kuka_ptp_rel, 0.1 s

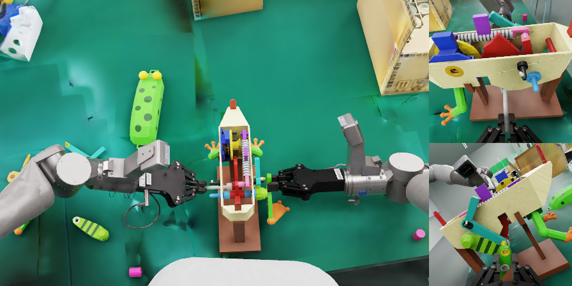R joints 57 40 -108 -55 102 -18 77, 410 -84 94, 0 100 3, 85 2 -52, 16. L joints -75 52 111 -88 -54 -14 -38, 411 59 93, 3 -87 -49, -100 1 -8, 6. Camera 7 -6 1010, 48 3 -88, -4 -100 -6

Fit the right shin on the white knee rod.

R: PTP_REL {A1 -0.04, A2 -0.07, A3 0.01, A4 -0.13, A5 0.00, A6 -0.08, A7 -0.19}
R: GRIP(0.0)
L: GRIP(0.0)
